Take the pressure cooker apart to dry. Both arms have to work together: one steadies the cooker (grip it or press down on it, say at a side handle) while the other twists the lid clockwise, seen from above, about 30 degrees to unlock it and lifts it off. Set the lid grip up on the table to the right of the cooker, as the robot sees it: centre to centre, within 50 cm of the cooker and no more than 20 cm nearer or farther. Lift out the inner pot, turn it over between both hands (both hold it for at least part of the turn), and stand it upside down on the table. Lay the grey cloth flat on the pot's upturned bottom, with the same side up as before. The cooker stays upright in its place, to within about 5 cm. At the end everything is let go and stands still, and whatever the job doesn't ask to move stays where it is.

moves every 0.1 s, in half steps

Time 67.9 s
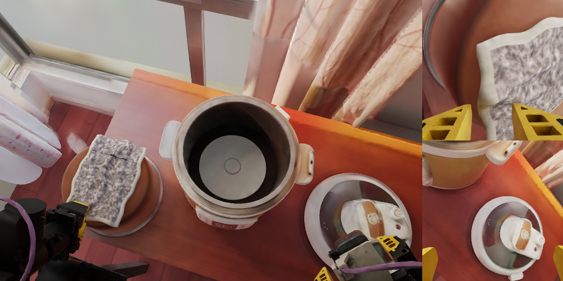C570 R558631251498577564581464546091 L430667272516585550524447582029

L492474475
L485440491507502497500
L481410507516504496500
L480386530523508493540
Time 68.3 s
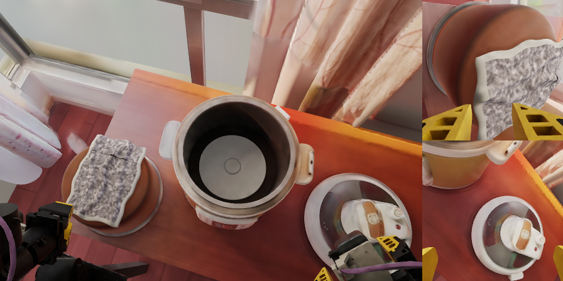C570 R558631251498577563581464546091 L424658272509582557516443580038

L491380542524522490540
L497378551527528487540
L503374557532532487525
L518410540526534490516
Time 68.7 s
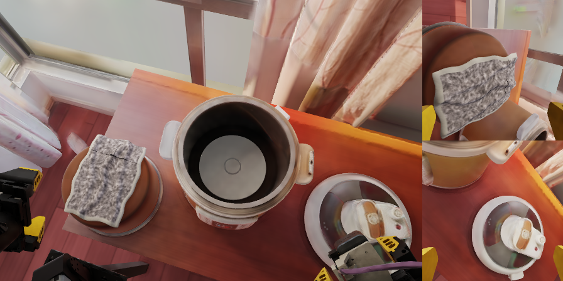C570 R558631251498577563581464546091 L417640279510575565514434574091

L529444523519530493500
L531476507511524491500
L525482503508516493500
L519482503507512495500
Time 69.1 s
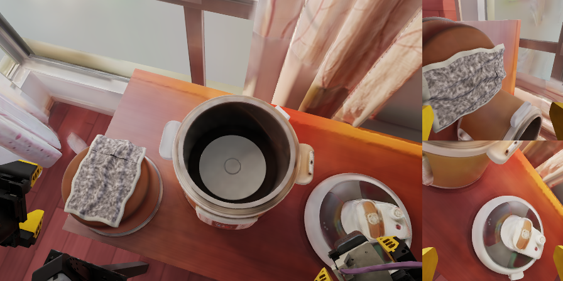C570 R558631251498577563581464546091 L419637280516572567518431570092

L515482505507510495500
L512484504507508495500
L509490505505506496500
L503496503
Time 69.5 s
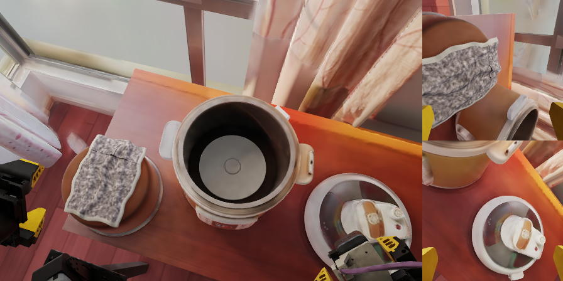C570 R558631251498577563581464546091 L421635281521570569520428567092

hold
hold
hold
hold
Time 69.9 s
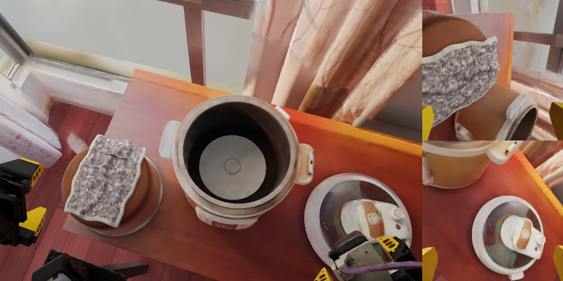C570 R558631251498578563581464546091 L421635281521570568520428567092

hold
hold
hold
hold
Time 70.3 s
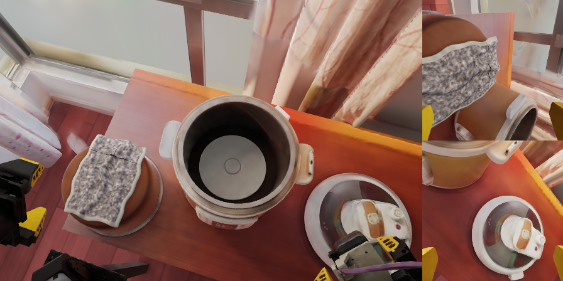C570 R558631251498578563581464546091 L421635281521570569520428567092

hold
hold
hold
hold
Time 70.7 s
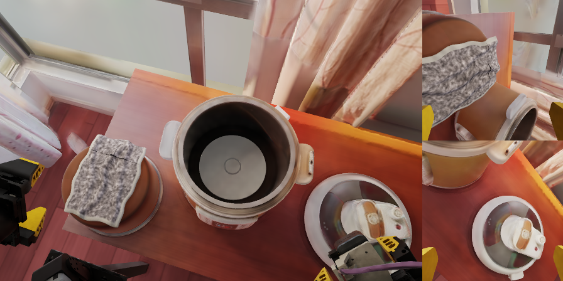C570 R558631251498577563581464546091 L421635281521570569520428567092

hold
hold
hold
hold
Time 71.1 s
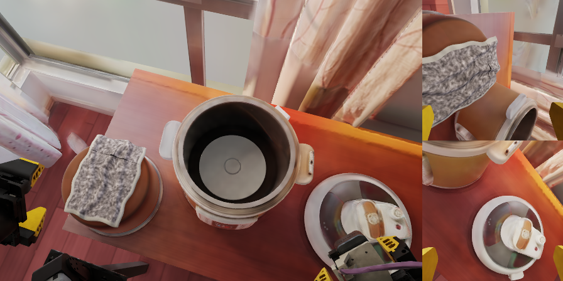C570 R558631251498577563581464546091 L421635281521570569520428567092

done
